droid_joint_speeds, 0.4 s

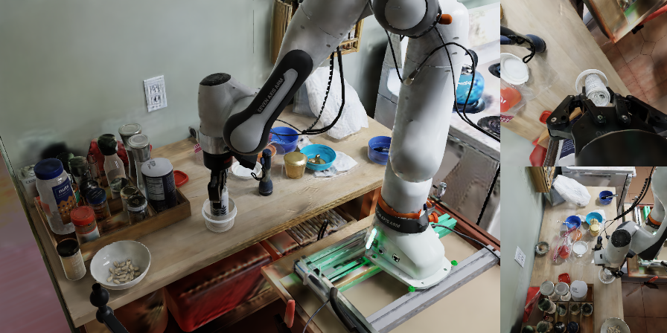R joints 40 2 9 -146 1 149 -3, 301 348 98, -1 3 -100, -76 65 2, 51. Camera -549 781 915, 68 -42 -60, -53 -85 0

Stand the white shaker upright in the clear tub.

[0.00, 0.03, 0.00, 0.00, -0.01, 0.02, 0.01, 0.87]
